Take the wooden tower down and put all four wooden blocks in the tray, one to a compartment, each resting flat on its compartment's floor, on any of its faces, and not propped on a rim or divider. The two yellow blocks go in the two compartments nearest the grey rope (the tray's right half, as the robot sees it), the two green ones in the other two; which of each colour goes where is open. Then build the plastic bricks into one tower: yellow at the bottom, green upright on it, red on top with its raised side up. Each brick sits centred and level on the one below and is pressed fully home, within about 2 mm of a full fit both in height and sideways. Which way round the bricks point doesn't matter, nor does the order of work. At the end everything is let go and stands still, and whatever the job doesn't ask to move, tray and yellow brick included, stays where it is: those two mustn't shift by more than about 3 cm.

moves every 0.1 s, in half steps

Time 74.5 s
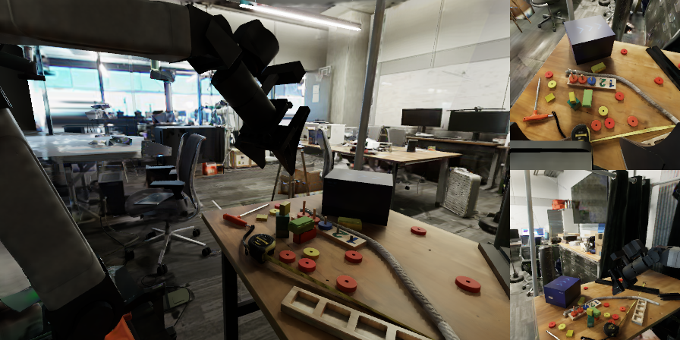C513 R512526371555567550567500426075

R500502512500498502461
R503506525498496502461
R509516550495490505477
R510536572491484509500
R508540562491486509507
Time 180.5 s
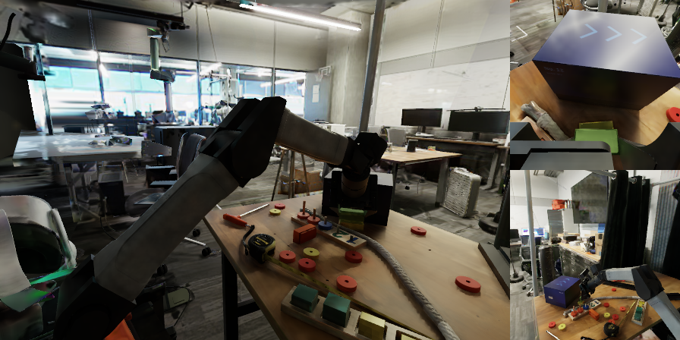C513 R568567415529560575594497466060

R501492506
R503492505
R503492505
R504494503
hold
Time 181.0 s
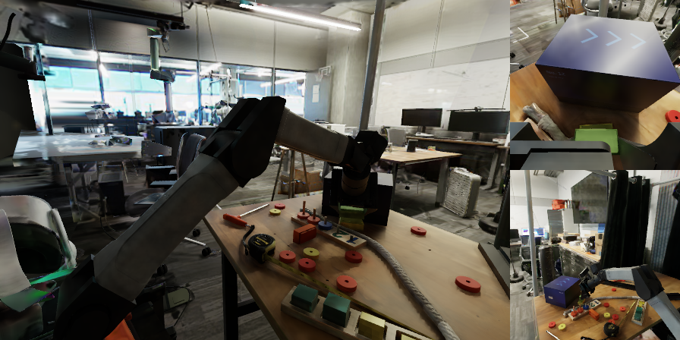C513 R568566415529559576594497467060

hold
hold
R503504508504500501490
R504508515508502503490
R504516513507502505490
R499530508503502508490
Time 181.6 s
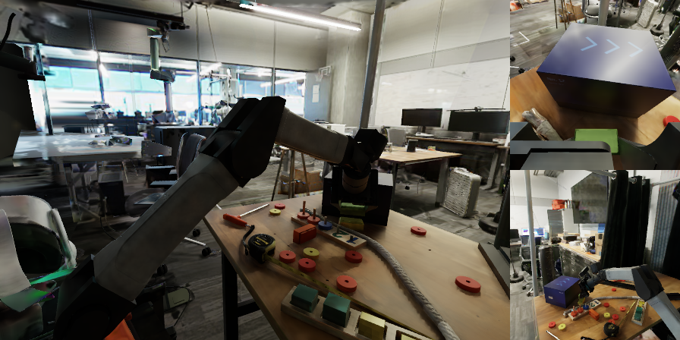C513 R569564417530555578594496467060

R497540504501502510490
R498542502499502510490
R498550500497502510490
R496556499496502512490
R496560497494502511490
R496558497494502511490
R496558497494502511490
R496558497494502511490
R496558497496502512490
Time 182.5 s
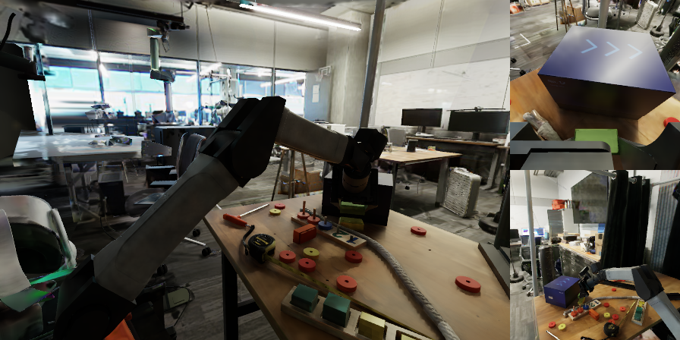C513 R569564417530555578594496467060

R496558497496502512490
R496554497496502512490
R496540497497502508490
R498520498
R499508496
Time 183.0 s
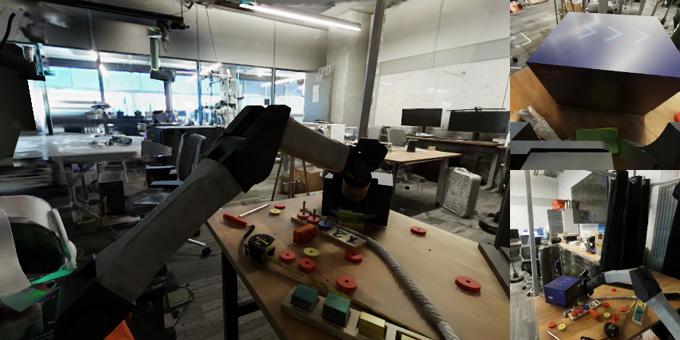C513 R569570418528557578594500466060

R499508496
R499508496
R499508496
R499508496
R499508496
R497506495
R497506495
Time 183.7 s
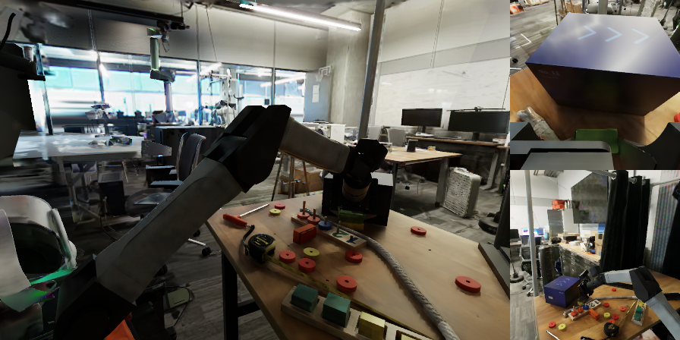C513 R569570418528556578594500466060

R497506495
R497506495
R497506495
R498498498
R500488500500500498490
R502460500505500495490
R502434500507500491490
R502420500508500489490
R504408503510500485490
R511410493512500488490
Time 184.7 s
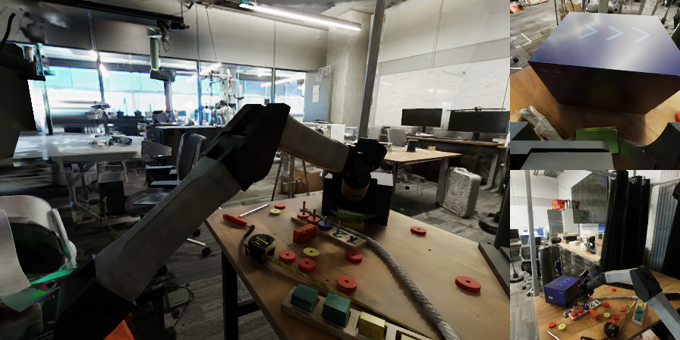C513 R568570417528557578594500466060

R518412486516498488490
R526420475521494493490
R529430464526490500490
R529430466523492497490
R522444475520492499490
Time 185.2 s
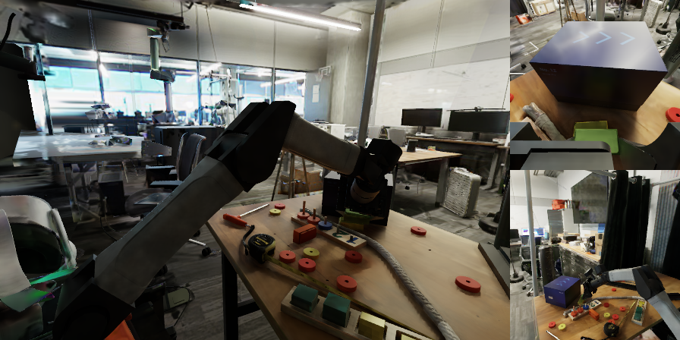C513 R572568412525552582595505468060

R509458491518490501490
R502460502516492500490
R499470510512494500490
R498478512508496499490
R498482512506496499490
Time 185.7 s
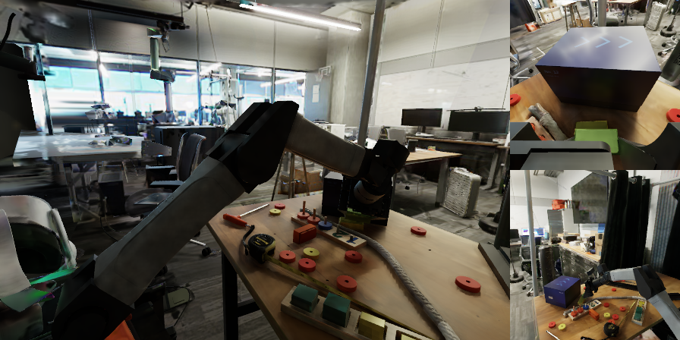C513 R571566412521548585595509471060

R501486510506498497490
R500490512504498499490
R498492514
R498492516
R498490516
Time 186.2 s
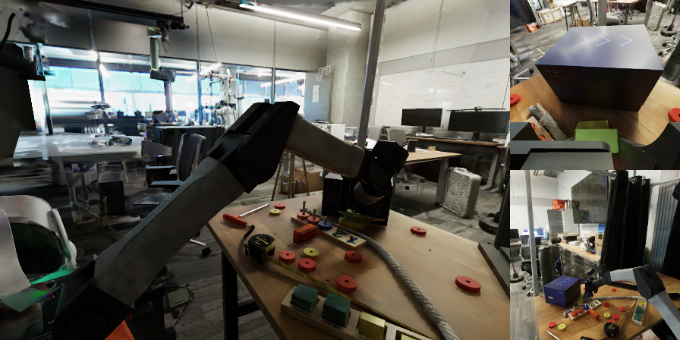C513 R571567412521548585595509471060

R500492514
R502492512
R503492510
R503492510
R503492510
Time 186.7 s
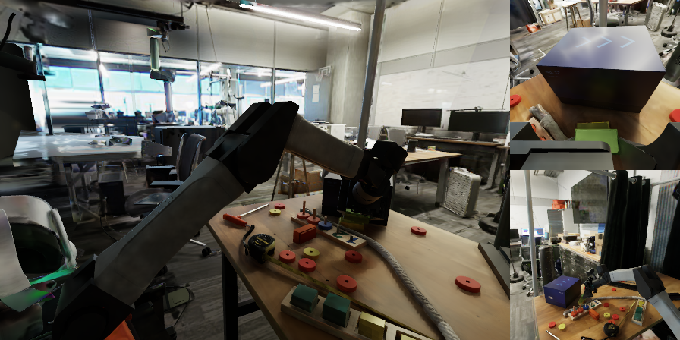C513 R571567413521548585595509471060

R501492508
R501492508
R503490506
R503488505
R506488503
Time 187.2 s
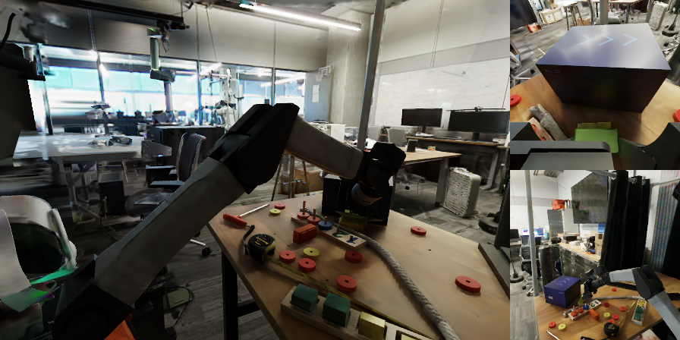C513 R570568413520548585595510472060

R506486503
R506486503
R504488503
R502492500
R502496500
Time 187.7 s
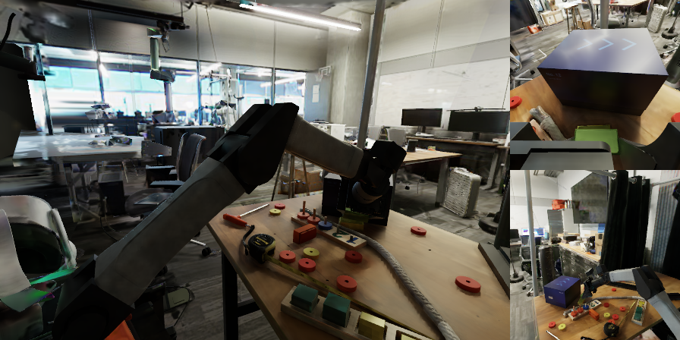C513 R571567414521547586596509472060

hold
hold
hold
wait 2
R501504506502498498490
R504506513503498494490
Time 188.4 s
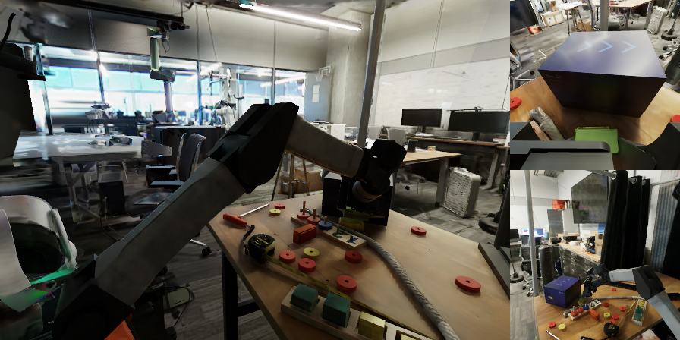C513 R571566415521546586596508472060

R504506515503498494490
R501514510
R499518508
R499520504
R498522502
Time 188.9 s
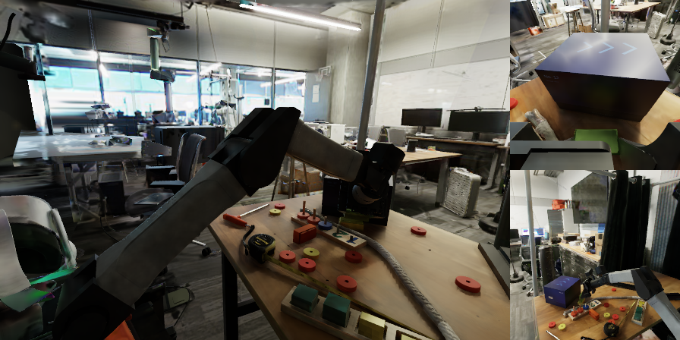C513 R572567416522544587596506473060

R496524499497498504490
R494524499
R494522499
R496512499
hold
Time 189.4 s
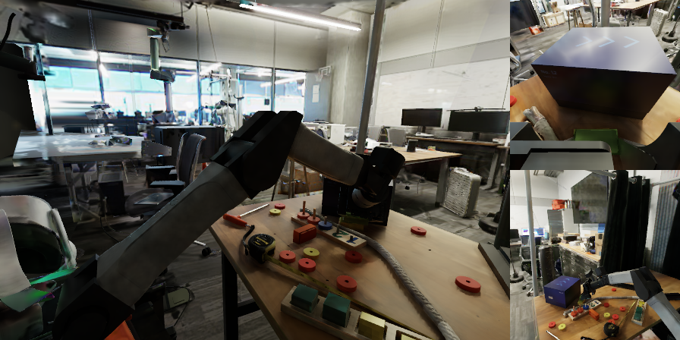C513 R572570416520545587596508474060

hold
R495502505
R491500509
R488500510500498500490
R488500512
R486500514500496500490
R486502512
